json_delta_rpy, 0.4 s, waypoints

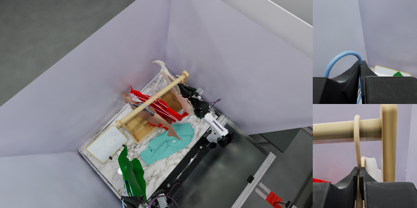R 452 -350 504, 86 -6 51, -4 -100 -6, 7. L 241 337 646, 91 34 23, 37 -92 -9, 5. Camera 286 58 1478, 19 -20 -96, -73 -68 0

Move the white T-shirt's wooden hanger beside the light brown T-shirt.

{"right": {"position": {"x": -0.7, "y": -2.8, "z": 9.4}, "rotation": {"roll": 0.1, "pitch": 0.0, "yaw": -1.0}, "grip": 0.00}, "left": {"position": {"x": -0.1, "y": 0.0, "z": 0.1}, "rotation": {"roll": 0.1, "pitch": 0.0, "yaw": 0.0}, "grip": 0.00}}
